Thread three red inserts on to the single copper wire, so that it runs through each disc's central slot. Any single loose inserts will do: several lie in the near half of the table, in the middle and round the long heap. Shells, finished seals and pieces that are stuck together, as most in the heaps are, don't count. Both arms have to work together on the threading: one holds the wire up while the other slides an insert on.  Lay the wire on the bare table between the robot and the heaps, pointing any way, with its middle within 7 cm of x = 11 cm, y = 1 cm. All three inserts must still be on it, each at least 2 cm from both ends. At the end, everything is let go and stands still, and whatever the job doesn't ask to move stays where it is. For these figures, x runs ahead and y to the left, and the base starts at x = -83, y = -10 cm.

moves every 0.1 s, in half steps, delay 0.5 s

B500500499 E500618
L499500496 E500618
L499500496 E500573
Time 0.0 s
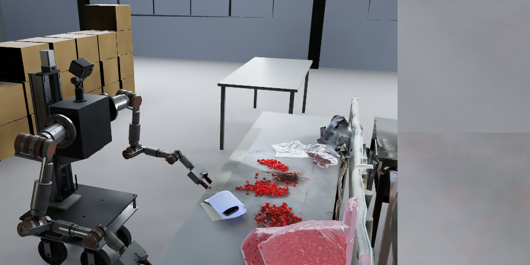C520 R446791598572565475469499405072e319749637 L519792813571565473467496406072e395749863 E500529

E500519
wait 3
R500486500e500486500 L500486500e500486500
R500472500e500472500 L500472500e500472500
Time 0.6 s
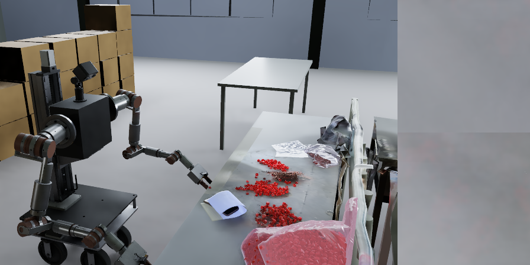C520 R446791598572565475469499405072e319749637 L519792813571565473467496406072e395749863 E500550

R500464500e500464500 L500464500e500464500
R500464500e500464500 L500464500e500464500
R500464500e500464500 L500464500e500464500
R500464500e500464500 L500466500e500466500
R500466500e500466500 L500464500e500466500
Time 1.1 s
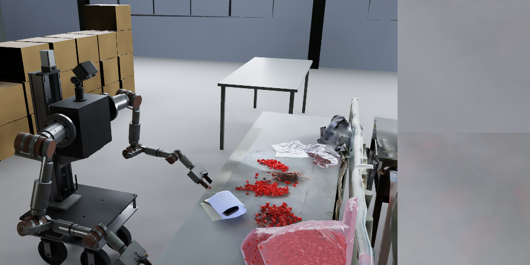C520 R446789598572565475469499405072e319748637 L519791813571565473467496406072e395747863 E500550

R500464500e500464500 L500464500e500464500
R500464500e500464500 L500464500e500464500
R500464500e500464500 L500464500e500464500
R500464500e500464500 L500464500e500464500
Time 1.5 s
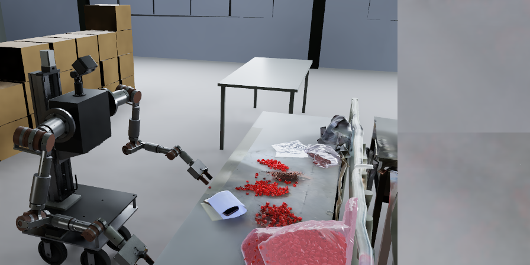C520 R446781598572565475469499405072e319740637 L519783813571565473467497406072e395739863 E500550

R500466500e500464500 L500464500e500464500
R500466500e500466500 L500466500e500466500
R500464500e500466500 L500466500e500466500
R500464500e500464500 L500464500e500464500
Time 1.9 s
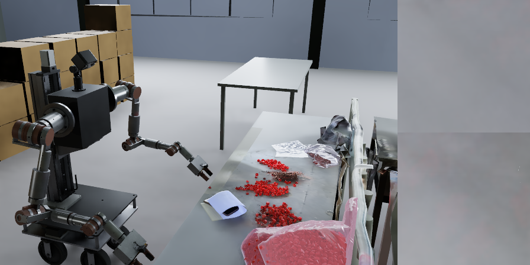C520 R446775598572565475469499405072e319734637 L519777813571565473467497406072e395733863 E500550

R500464500e500464500 L500464500e500464500
R500464500e500464500 L500464500e500464500
R500464500e500464500 L500464500e500464500
R500464500e500464500 L500464500e500464500
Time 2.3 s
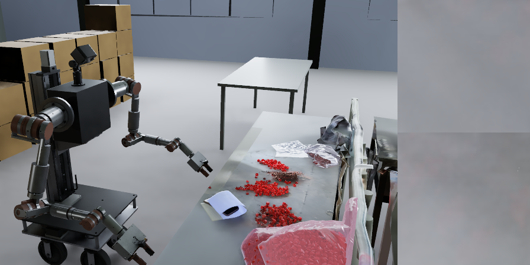C520 R446768598572565475469499405072e319727637 L519770813571565473467497406072e395726863 E500550

R500466500e500466500 L500464500e500466500
R500466500e500466500 L500466500e500466500
R500464500e500464500 L500466500e500464500
R500464500e500464500 L500464500e500464500
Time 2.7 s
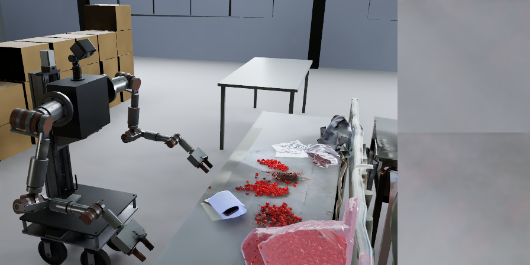C520 R446760598572565475469499405072e319719637 L519762813571565473467497406072e395718863 E500550

R500464500e500464500 L500464500e500464500
R500464500e500464500 L500464500e500464500
R500464500e500464500 L500464500e500464500
R500464500e500464500 L500466500e500464500
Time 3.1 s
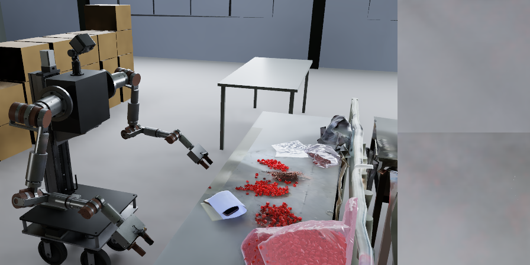C520 R446754598572565475469499405072e319713637 L519756813571565473467497406072e395712863 E500550

R500464500e500464500 L500466500e500464500
R500464500e500466500 L500464500e500466500
R500466500e500466500 L500464500e500466500
R500466500e500464500 L500464500e500464500
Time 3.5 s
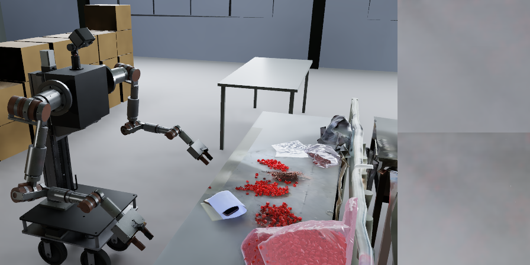C520 R446746598572565475469499405072e319705637 L519748813571565473467497406072e395704863 E500550

R500464500e500464500 L500464500e500464500
R500464500e500464500 L500464500e500464500
R500464500e500464500 L500466500e500464500
R500464500e500464500 L500466500e500464500
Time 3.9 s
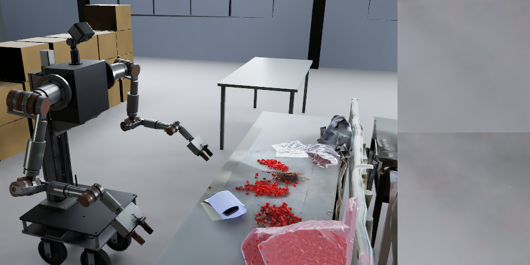C520 R446740598572565475469499405072e319699637 L519742813571565473467497406072e395698863 E500550

R500468500e500470500 L500468500e500470500
R501482502e500484500 L500482500e500484500
R500496500e500494500 L500494500e500494500
Re500498500 Le500498500
